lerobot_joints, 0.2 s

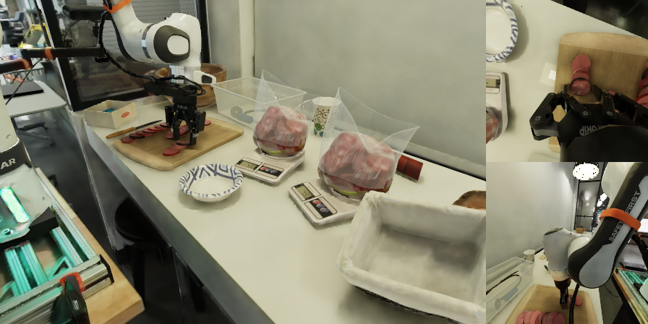R joints 17 25 -5 -133 1 148 -2, 453 98 35, -19 -6 -98, -24 97 -1, 66. Camera 1 -667 416, 59 66 -47, 73 -68 -3
{"j1.pos": 17.5, "j2.pos": 25.0, "j3.pos": -4.9, "j4.pos": -132.8, "j5.pos": 0.8, "j6.pos": 147.6, "j7.pos": -1.8, "grip.pos": 74}

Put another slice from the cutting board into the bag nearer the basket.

{"j1.pos": 17.1, "j2.pos": 25.2, "j3.pos": -4.6, "j4.pos": -132.7, "j5.pos": 1.6, "j6.pos": 147.7, "j7.pos": -2.2, "grip.pos": 74}
